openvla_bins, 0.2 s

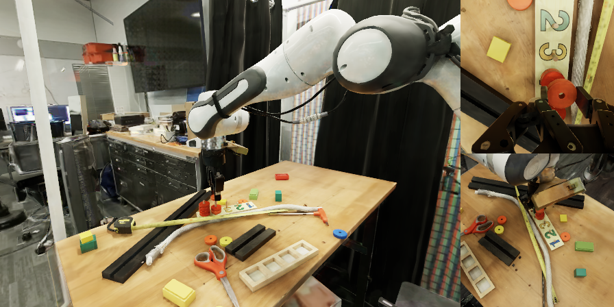R -48 146 800, 5 97 23, 33 20 -92, 35. Camera 406, -4 -97 -24

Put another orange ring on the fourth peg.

127 131 129 128 128 128 49
